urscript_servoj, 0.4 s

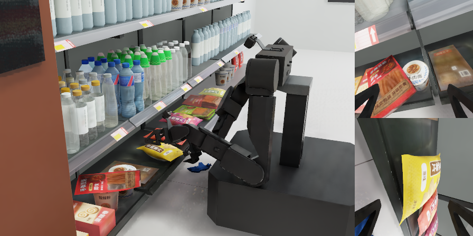R joints -39 19 105 -74 12 -32 66, 436 -88 79, 87 -12 -48, 47 -11 87, 99. L joints -2 -13 -3 113 -5 -4 -43, 441 239 273, 92 3 -38, -10 -94 -32, 99. Camera -232 1668 950, 34 -87 -34, -93 -37 0
servoj([-0.6891, 0.3385, 1.8344, -1.2964, 0.2142, -0.5528, 1.1536]) # right
rq_move(2) # right
servoj([-0.0391, -0.2262, -0.0500, 1.9657, -0.0791, -0.0691, -0.7491]) # left
rq_move(2) # left

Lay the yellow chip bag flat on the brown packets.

servoj([-0.7021, 0.3548, 1.8565, -1.2837, 0.2137, -0.5534, 1.1513]) # right
